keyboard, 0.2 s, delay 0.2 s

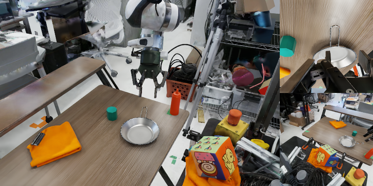R 30 472 694, -7 85 -53, 98 -4 -19, 53. Camera 563, 0 55 83, 100 0 0

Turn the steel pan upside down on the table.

> r1
